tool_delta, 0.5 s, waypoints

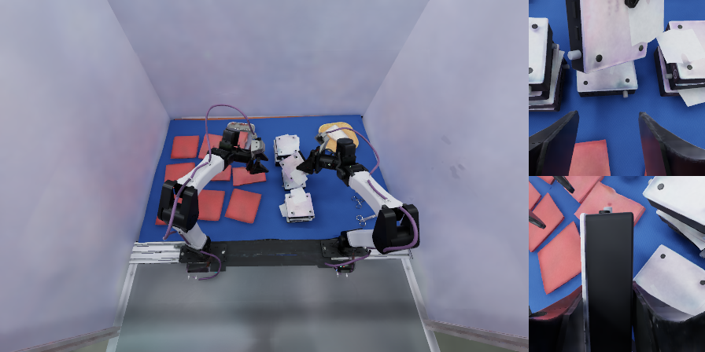R 155 768 467, -84 35 41, 54 51 67, 32. L 6 767 472, 94 33 3, 4 -1 -100, 54. Camera 955, 0 88 47, 100 0 0

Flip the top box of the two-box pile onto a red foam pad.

R529440512532501454485 L567517432499497498508
